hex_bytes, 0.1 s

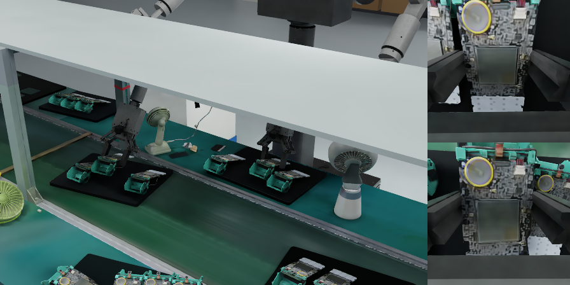R -352 858 1647, -34 81 -48, -89 -12 44, 65. L 210 884 1674, -18 94 -28, -80 3 60, 65. Camera 934, 0 43 90, 100 0 0

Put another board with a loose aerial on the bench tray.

80080080080080080042C7FF8068287F9800803419
